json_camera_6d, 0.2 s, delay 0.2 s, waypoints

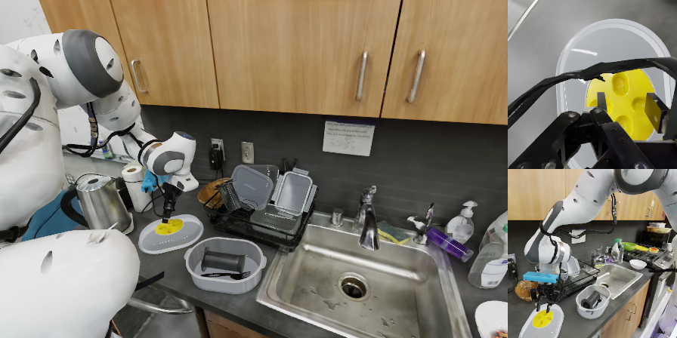R -340 184 949, -33 87 37, -21 -45 87, 44. Camera 697, -6 -88 -47
{"arm": {"position": [-0.340, 0.184, 0.949], "rotation": [-0.919, -0.206, -0.335, -0.214, -0.454, 0.865], "gripper": 0.044}}

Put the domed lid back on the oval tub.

{"arm": {"position": [-0.334, 0.208, 0.965], "rotation": [-0.900, -0.171, -0.401, -0.296, -0.435, 0.850], "gripper": 0.044}}
